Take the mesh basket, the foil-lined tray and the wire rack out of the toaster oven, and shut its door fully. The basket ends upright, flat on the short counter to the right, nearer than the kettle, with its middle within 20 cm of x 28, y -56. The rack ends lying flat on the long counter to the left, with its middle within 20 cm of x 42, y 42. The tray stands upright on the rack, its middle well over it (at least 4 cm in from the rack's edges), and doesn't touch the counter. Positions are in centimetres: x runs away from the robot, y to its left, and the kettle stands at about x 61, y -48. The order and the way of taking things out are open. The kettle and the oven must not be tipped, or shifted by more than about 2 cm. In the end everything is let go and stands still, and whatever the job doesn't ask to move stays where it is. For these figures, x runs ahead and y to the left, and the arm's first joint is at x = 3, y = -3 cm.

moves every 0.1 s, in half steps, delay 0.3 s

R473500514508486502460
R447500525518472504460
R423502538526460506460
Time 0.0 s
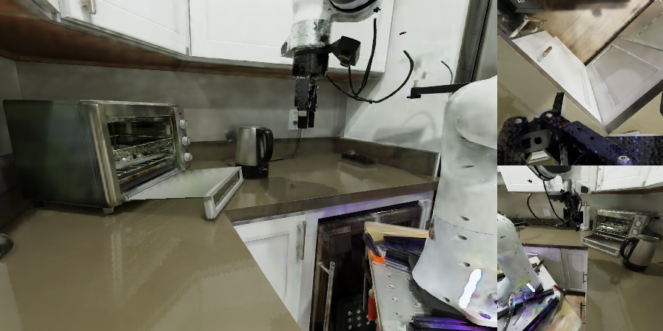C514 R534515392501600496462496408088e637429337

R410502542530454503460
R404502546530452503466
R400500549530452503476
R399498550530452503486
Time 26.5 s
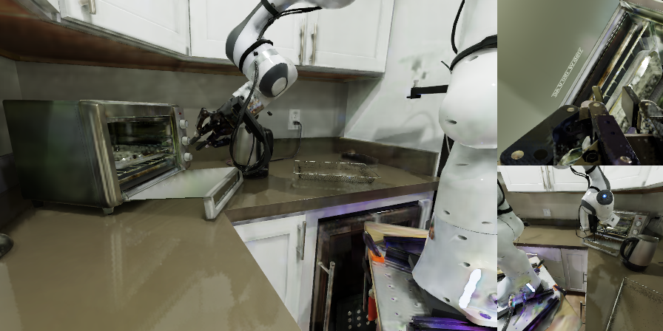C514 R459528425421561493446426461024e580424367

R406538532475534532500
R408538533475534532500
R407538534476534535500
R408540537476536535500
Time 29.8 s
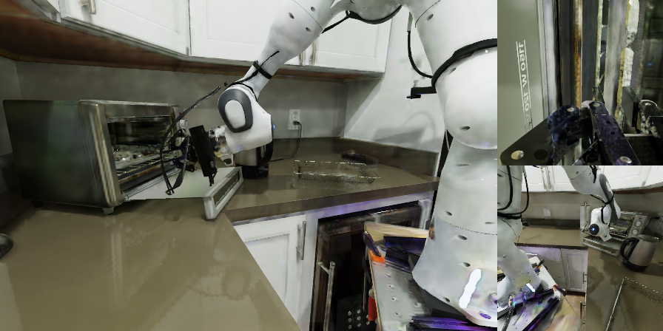C514 R434539434406529516471404504024e563438385

hold
R477514502
R460524505
R448528506
R441532511
R440534517
R445534522
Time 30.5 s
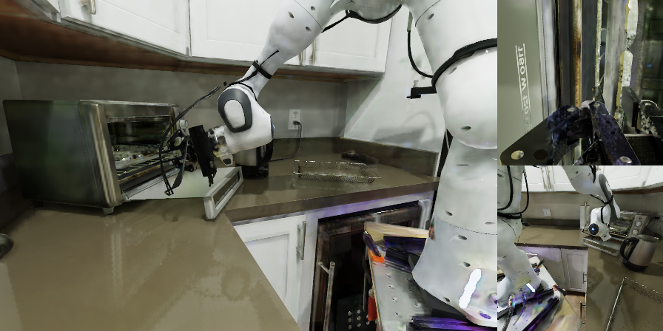C514 R433539433405529515472404505024e562438385

R451530523
R456526521
R461524521
R464524518
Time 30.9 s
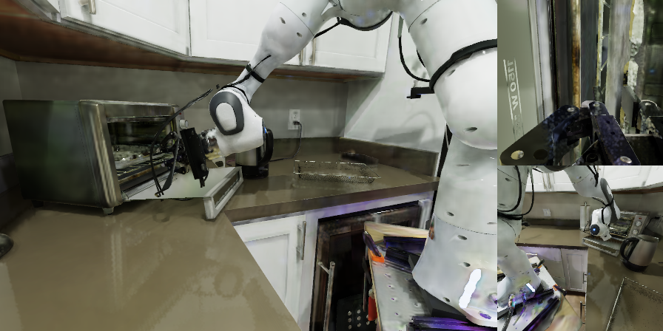C514 R427540433405528515473404505024e559442386

R467524517
R465524516
R468524515
R472522515
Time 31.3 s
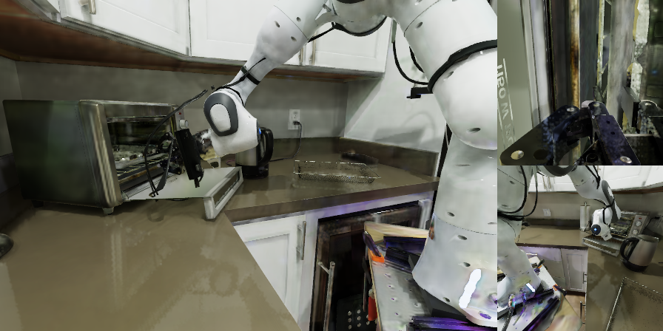C514 R423541434405528515472404505024e556444387

R477522515
R479522514
R482520513
R483520512
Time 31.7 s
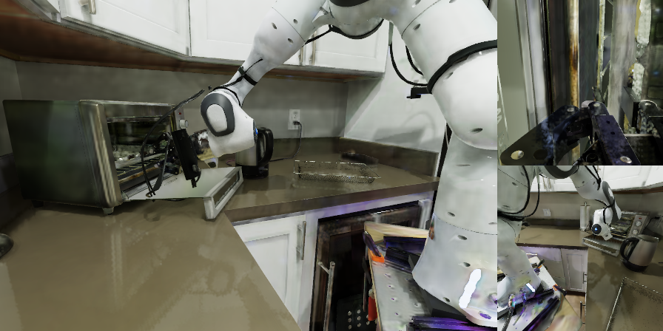C514 R421541434405528515472404505024e555445388

R486520511
R489518508
R491516505
R491514505
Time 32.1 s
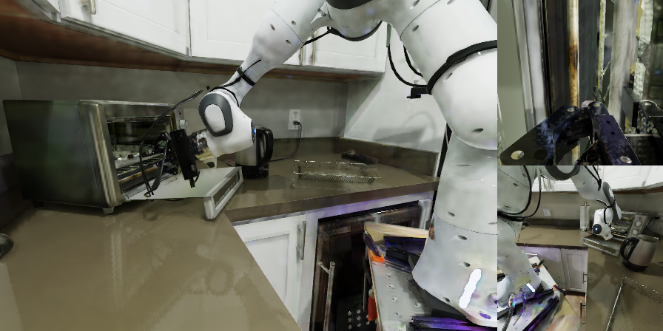C514 R420542435406529516472404506024e554446388

R492514503
R492514503
R494512504501500494500
R494512504500500487500
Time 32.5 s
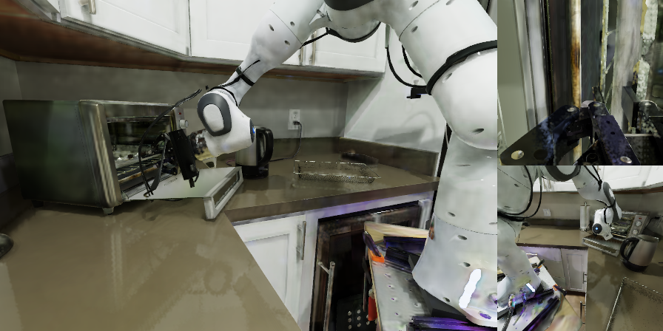C514 R420542436406530516471405506024e554447388

R495510502499498484500
R496506500498498486500
R497498501497498492500
R498496499
R499496497
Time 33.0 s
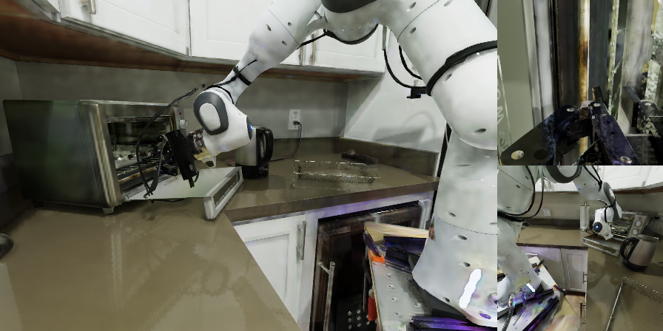C514 R420544436408535517465406506024e553448389

R500496496
R500494496
R500494496
R502494496
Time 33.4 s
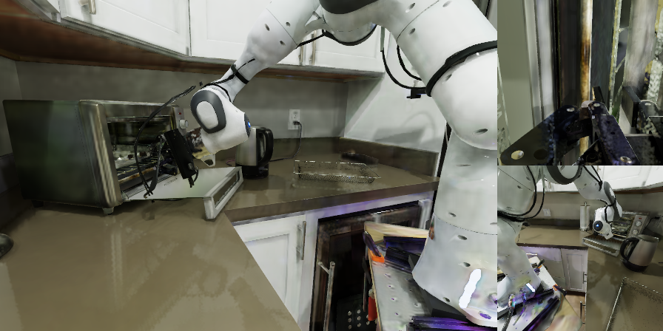C514 R419544437409537517463407505024e552448388

R501496498
R503496499
R502496501
R502496501
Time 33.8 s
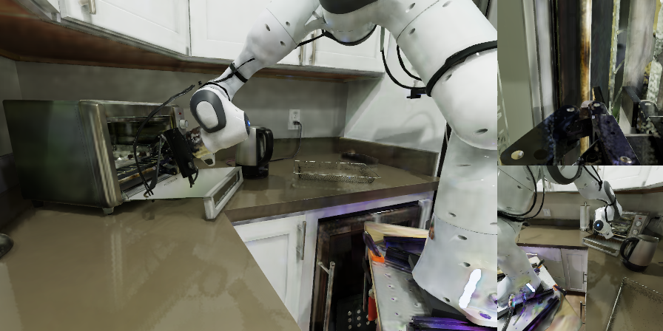C514 R419544436409538516463407507024e552448388

R502496501
R502496501
R502496501
R502496501
R502496501
R501496498
R501496498
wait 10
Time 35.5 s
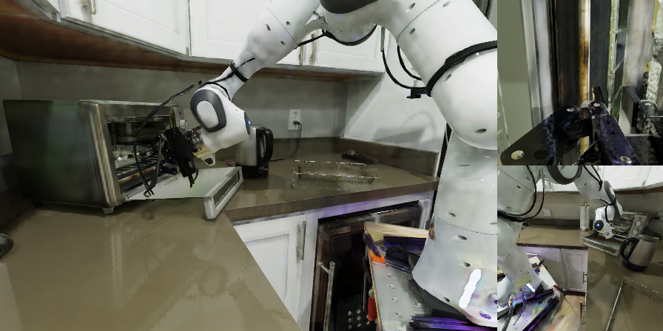C514 R419544436409538515463407507024e552448389

hold
hold
R500502500500500500476
R500500500500500500476
R500502500500500500480
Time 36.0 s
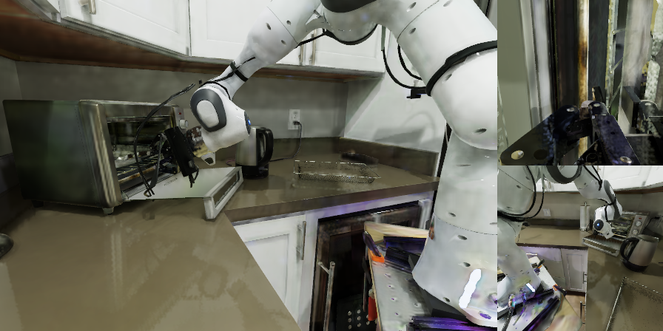C514 R419544436409538515463407507024e552448388

R502506501501500498485
R502506501501500498485
R502506501501500498485
R502506501
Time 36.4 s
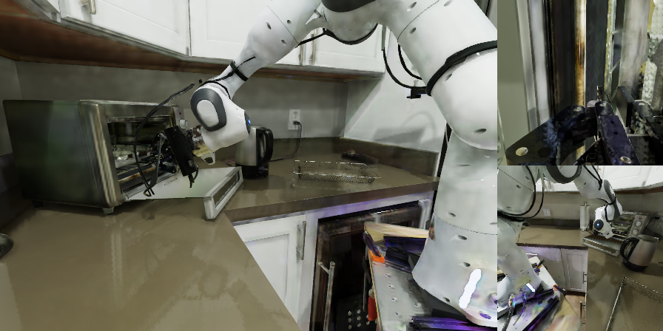C514 R419543436409537515463407506015e553448388

R502506501
R502506501
R502506501
R500506500
R500506500
R500506500
R500506500
R500506500
R500506500
R500506500
R500504500
R500504500
R500504500
R500504500
R500504500
R500504500
R500504500
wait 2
R513500497
R525496495
R554494491499500497490
R581492484498500495490
R607490482498500495490
R622488478498500495490
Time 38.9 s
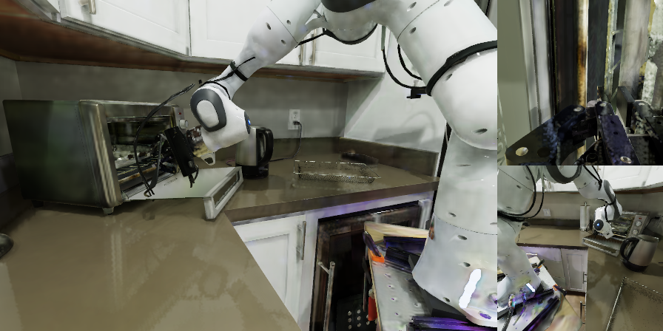C514 R419543436409538515463407506015e553447388

R601486481
R602484479
R605482478496500500490
R585482482
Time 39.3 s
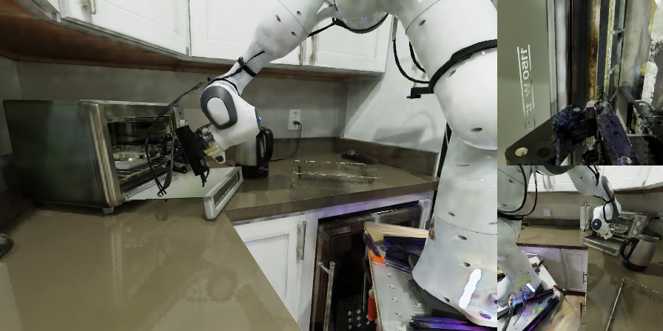C514 R429543434410541516459409506016e557442385

R592480481
R599480480496500504490
R582480483495498506490
R585478482496498512490
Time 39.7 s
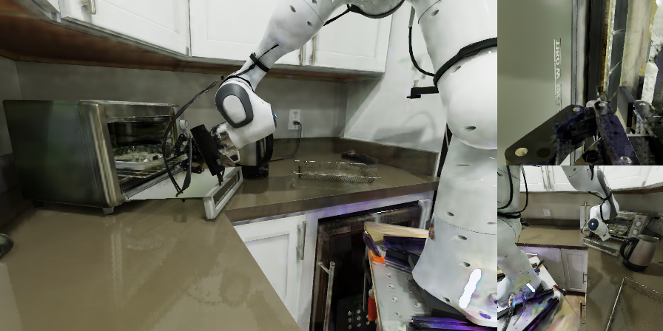C514 R440543432411543516457410505017e563436382

R586476480497498514490
R587474478498498521490
R587472478500498527490
R580470479502498532490
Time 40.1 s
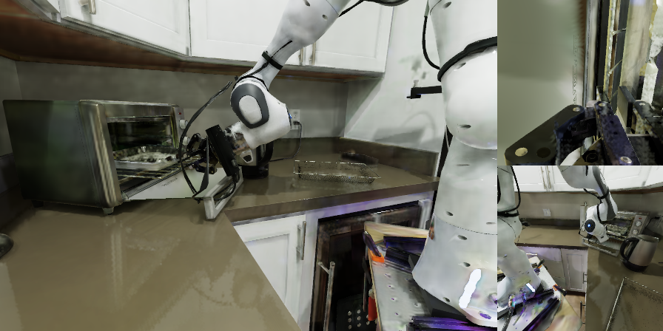C514 R450543431411542516458409505016e569432378

R572466480503498535490
R560464483504500538490
R554466485505500536487
R553474484505502536488
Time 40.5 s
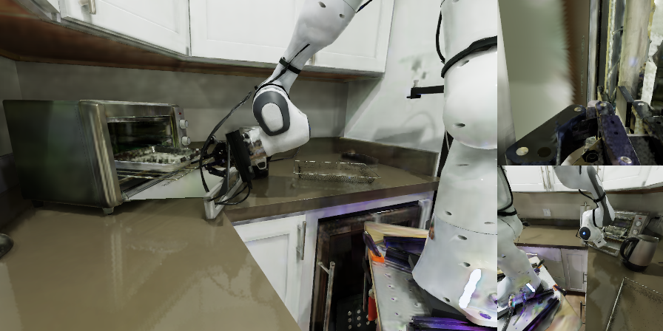C514 R460543429407533516467406505014e573429376

R552478485502502537489
R547478486504502538490
R543476490503502539490
R542472492504500538491
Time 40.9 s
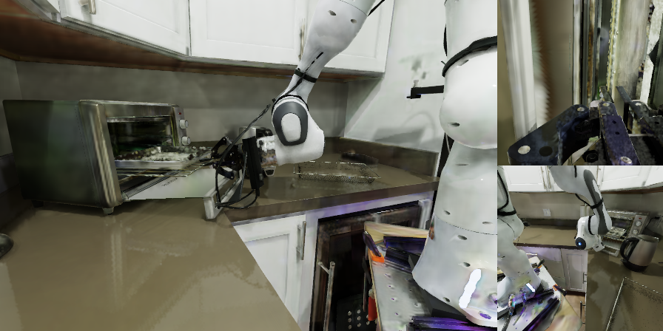C514 R466541428403519516481402502010e576428377

R544468493503500535491
R549464491503500530492
R552454490502498528492
R556440485501498525492
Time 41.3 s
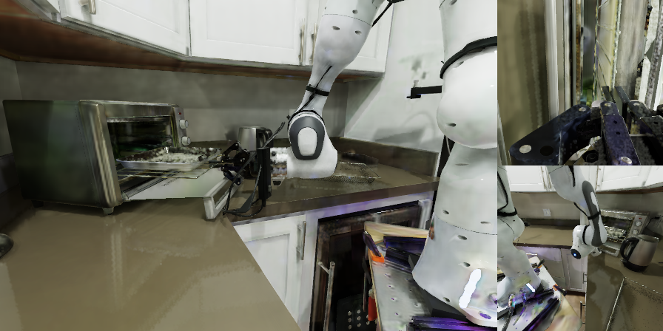C514 R473541426402505517495400500008e576430381

R555430483500496522492
R552422481500496522492
R535414484502496523492
R530408484502496523492
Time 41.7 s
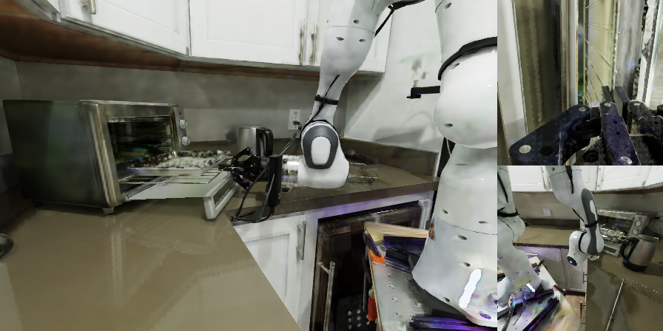C514 R481544425402500518499400499009e576431384

R526408484503496521492
R526410484503496521492
R525412486501496521492
R525412486500496522492
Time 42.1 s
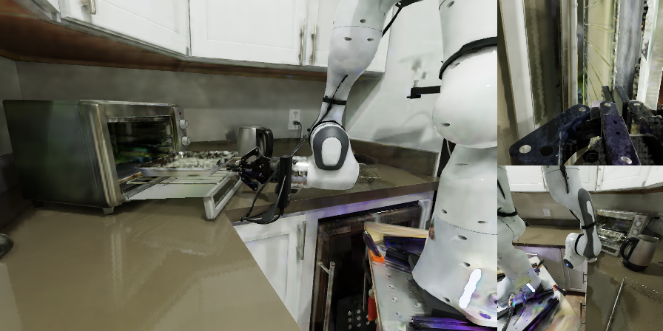C514 R486543423402500518500400499008e578430383

R522414486500496522492
R522414486500496522492
R520416487500496522492
R516420490498496521492
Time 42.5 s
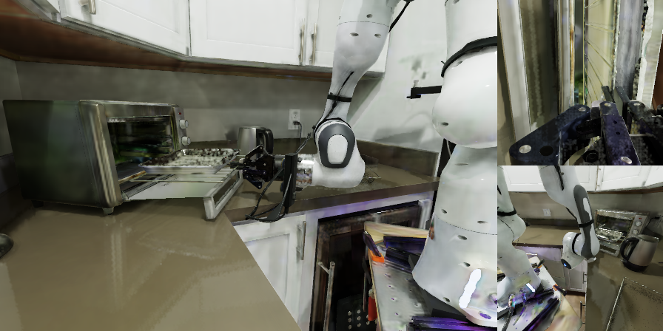C514 R489541422402499518500400498008e580428381

R511422492498496521492
R507424495498496521492
R505426494498496521492
R504426496498496521492
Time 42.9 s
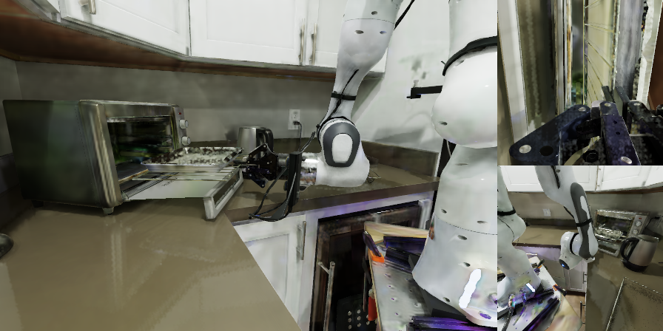C514 R491540421402499518501400498008e582427379

R504426496498496521492
R504434496497496519492
R502448496497498514492
R500468496498498508492
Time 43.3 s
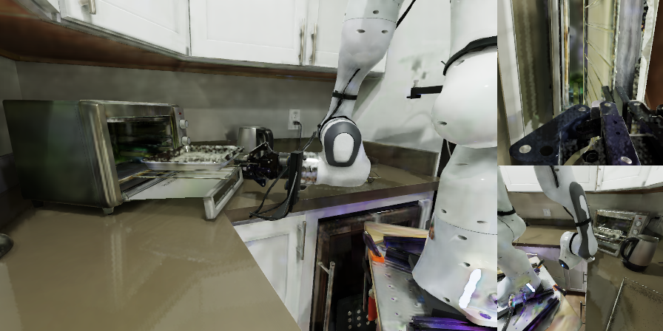C514 R491538421402497518503400497008e582427378

R497486496
R496498498
R496506500
R496508500
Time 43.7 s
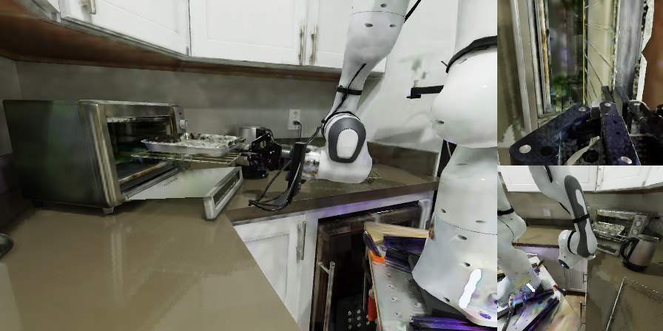C514 R492530421402490517510401498008e585425375

R496508503
R496508503
R497508505
R497508505
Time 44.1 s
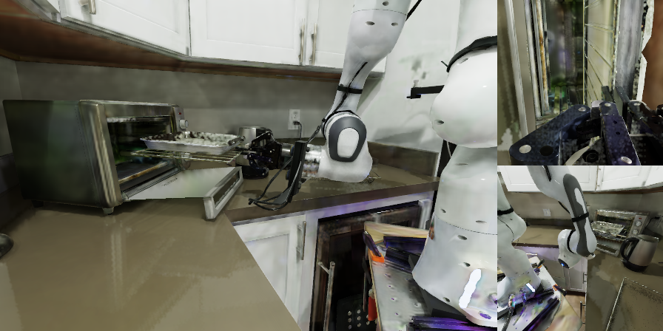C514 R492529420402490516510401499008e585425374

R508508475500494500492
R519508447500486500492
R529506423502480501492
R537502411502478501492
R543498408504478502492
R543494409505478503492
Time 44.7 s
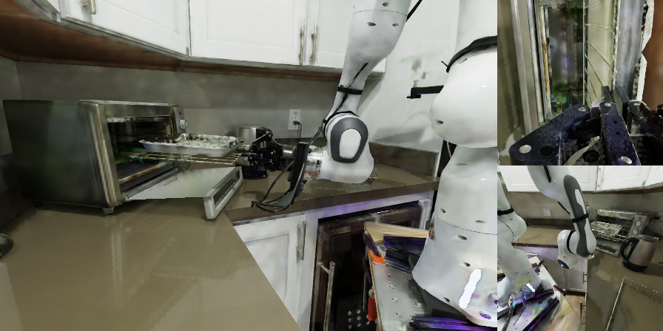C514 R493530416401490512510400500008e585425375

R542490407505476503492
R540490406505476503492
R537490407505476503492
R534492405507476504492
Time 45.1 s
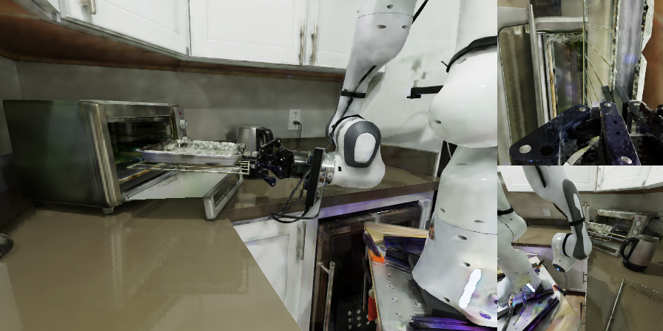C514 R497533402400490499510401503008e586425375

R530494403507474504492
R526494412507476504492
R522498410505476503492
R517502408505474503492
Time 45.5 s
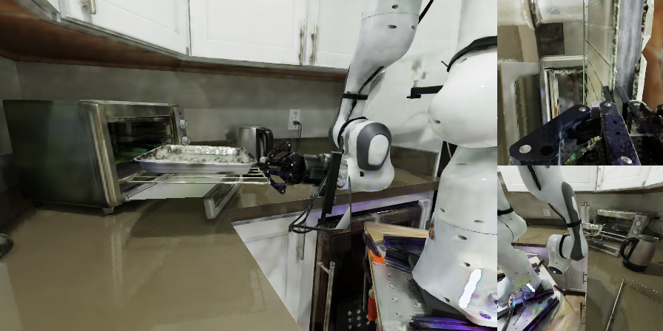C514 R502534388402490486510401504008e587424375

R512502412505476503492
R509506406504472504492
R507510401504470504492
R506512407504474504492
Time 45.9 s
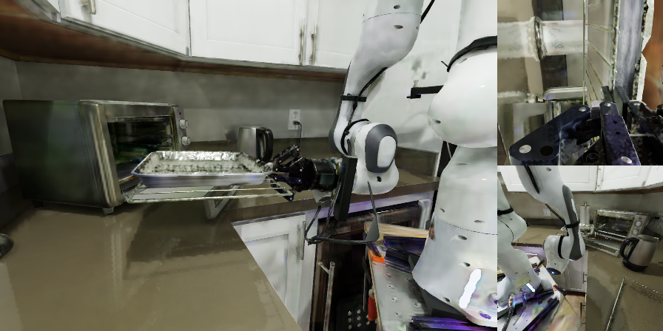C514 R505534376404490473509401505008e587425375

R507516405503472504492
R507518401503472504492
R507516410503472504492
R506518407503472504492
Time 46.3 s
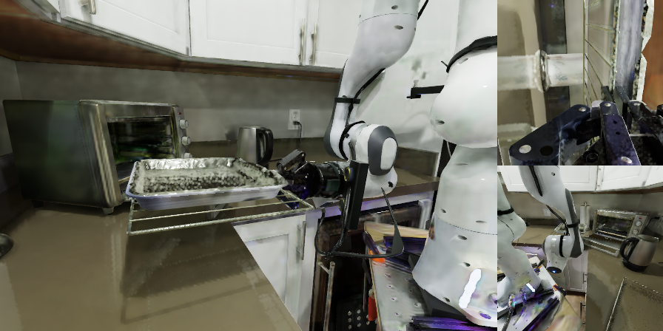C514 R506536363409490461508400506008e585425375

R506520402503470504492
R503520412503472504492
R501532411505470503492
R499546412506470501492
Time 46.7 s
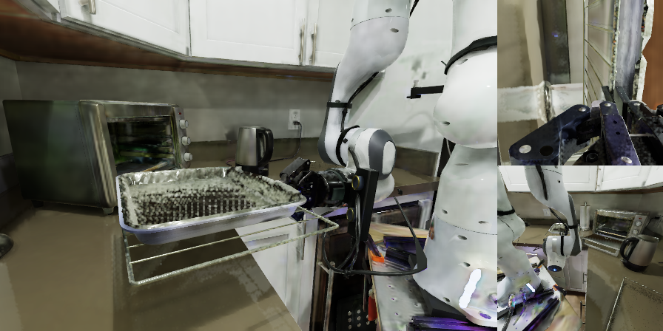C514 R507538351414490449507401507008e581427377

R497546429506476501492
R493560438507478499492
R490572448508482497492
R489584454509484495492
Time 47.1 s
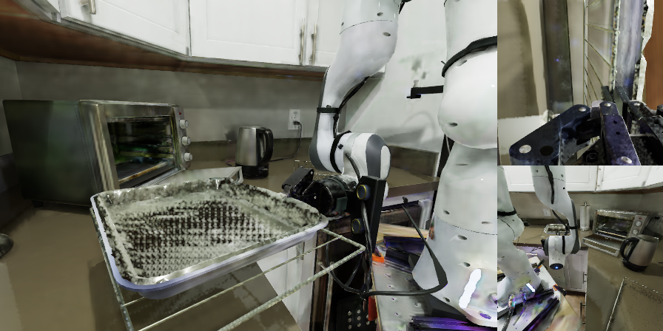C514 R508540339422490439507401508008e576429378

R487592458512484495492
R490588466517488488492
R492580476521492484492
R493558483523494480514
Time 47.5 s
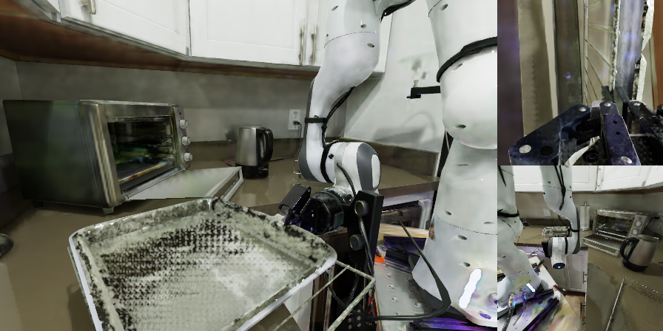C514 R507548332427493433504400506008e569433382

R492534485525496481500
R492518485525496481500
R493514488528498476494
R494510486529498472495
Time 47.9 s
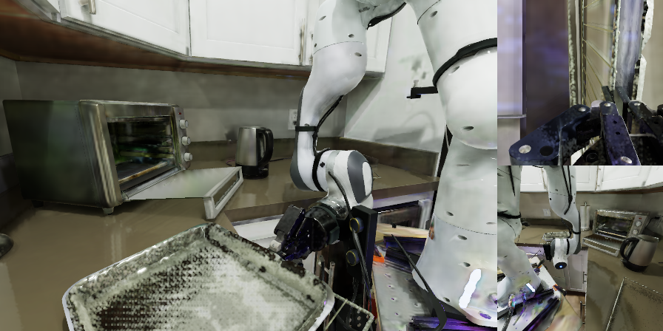C514 R506558330429503430497400499013e564437384

R496508485532498471500
R495508484533498469500
R495508484533498469500
R490508484533500469506
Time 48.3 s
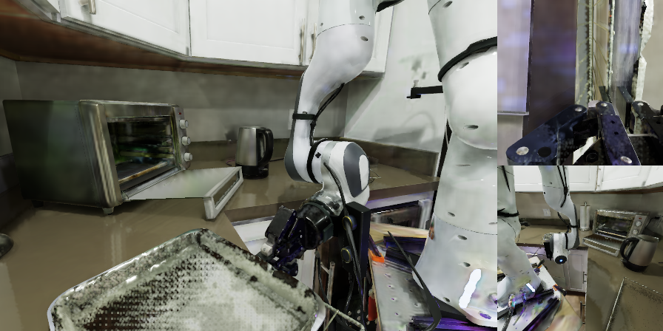C514 R502559328430515430489401491016e567432375

R487506485535500470506
R485506486531502473505
R484504488528502476500
R484504492523504480500
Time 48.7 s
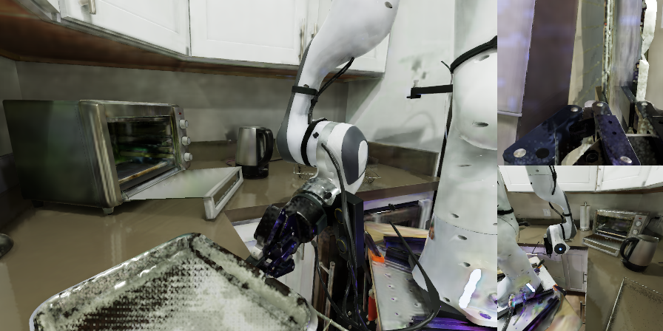C514 R500560325434532432477405478022e574425362

R489506499518504487500
R488508501518504487500
R490512502517504484500
R487512500520504483500
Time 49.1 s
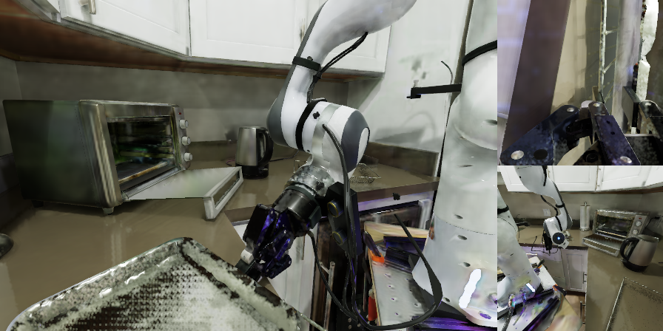C514 R497560322438545435469410468025e581422353

R487508498516504486500
R489506499519504485500
R493506501522504482500
R496506504526504479508
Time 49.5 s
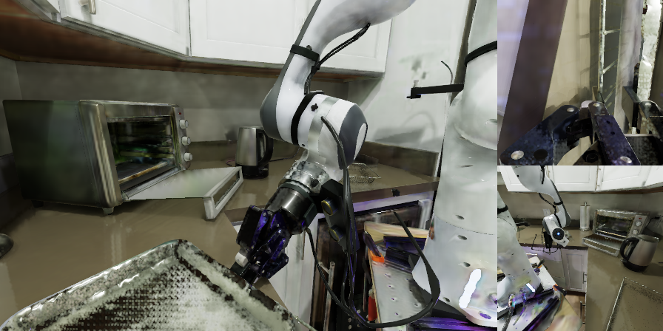C514 R495561321441551437464414464025e582422350

R498502504526504479508
R500498504521504484505
R504500506517502488500
R506500510512502493500
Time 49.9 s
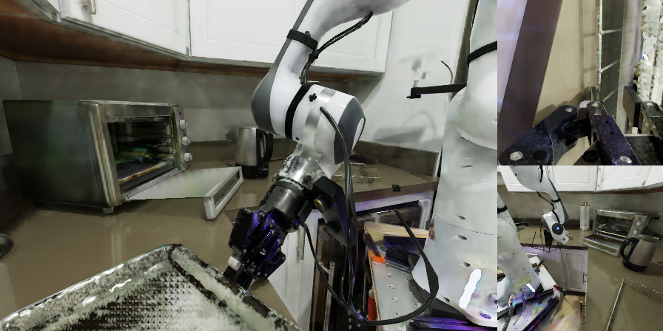C514 R494562321445559441458419459030e583422348

R507504512512502495500
R507504512510502494500
R505504512509502495500
R505502509508500497500
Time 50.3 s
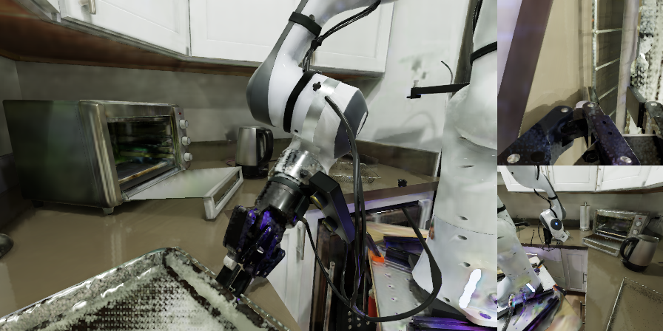C514 R493561320447563444455423456033e585421346

R502498505
R502500505
R504504504
R504506504
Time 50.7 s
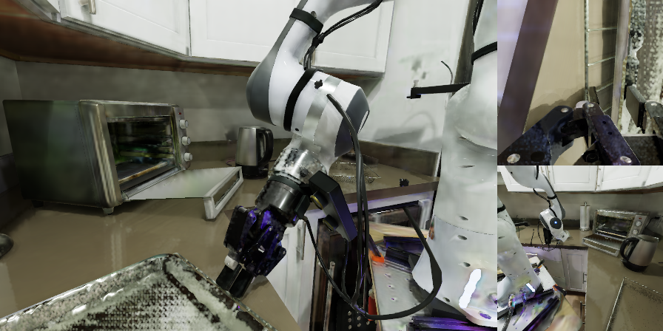C514 R494562321447566446453425453033e586421346

R504508504
R504506502
R504508500
R505506498
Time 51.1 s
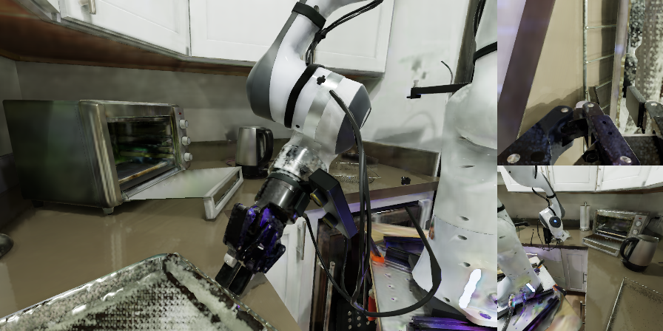C514 R494561321447567447453426452033e587421345

R504506497
R502504496
R499504497
R499502497
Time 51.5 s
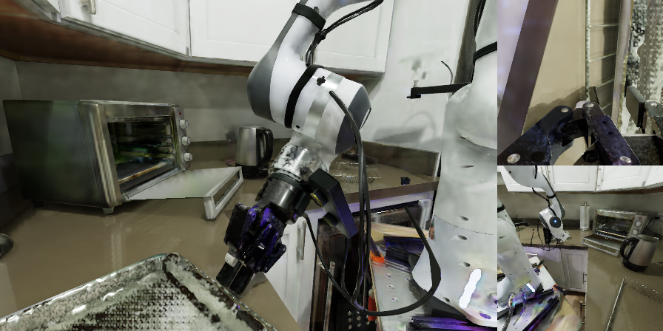C514 R494561322447567448453426452033e587421345

hold
hold
hold
hold
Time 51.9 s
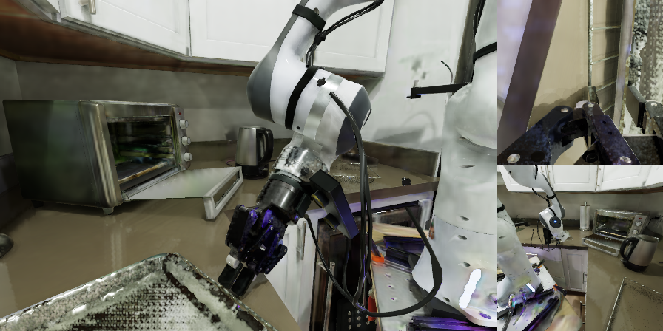C514 R494562321448567447453426452033e587421345

R505498507501500498500
R514498516504500497500
R523496525
R531492531504502496500
R537466543503508495500
R544442551502512496500
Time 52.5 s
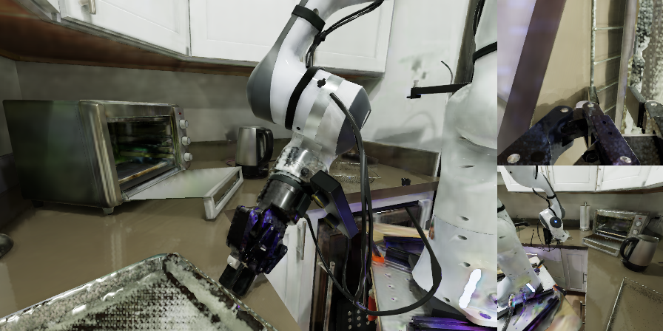C514 R495562322449568447453426451033e587421345

R539408571501526498500
R533380586501538503500
R530390611500544504500
R530414633500546504500
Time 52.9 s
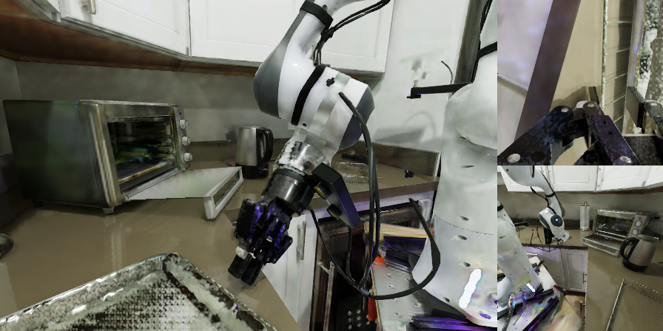C514 R498561328450570449449429451032e593421343

R530444651499546502500
R527470665497546501500
R521482669496546498500
R517488669496546498500
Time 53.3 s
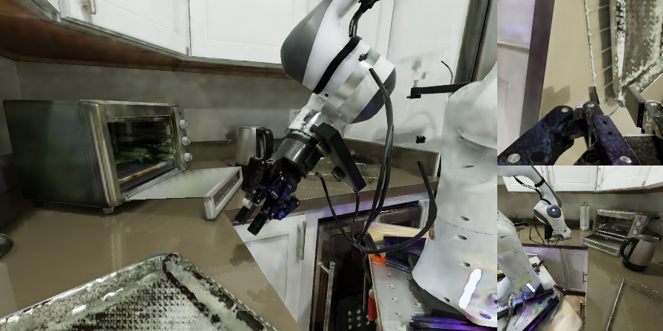C514 R500547343441570460442429461032e612422336

R514490665496544498500
R510492665497544496500
R504492667496544496500
R501496670496544496500
